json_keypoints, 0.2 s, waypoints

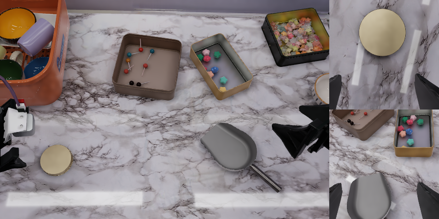R 292 -263 232, 76 62 -18, 60 -78 -18, 84. L 237 337 123, 15 -62 -77, -97 -24 1, 83. Camera -5 -1 849, 44 1 -90, 4 -100 1
{"right": {"points": [200.5, -337.9, 253.9, 260.7, -222.5, 241.6, 322.8, -303.6, 223.0]}, "left": {"points": [219.3, 411.0, 215.6, 186.6, 324.3, 123.4, 286.8, 349.4, 122.2]}}

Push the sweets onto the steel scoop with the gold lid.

{"right": {"points": [201.4, -339.3, 252.5, 259.5, -222.7, 239.8, 323.0, -303.4, 219.8]}, "left": {"points": [219.7, 410.6, 214.6, 186.3, 323.8, 122.5, 287.8, 349.0, 121.3]}}
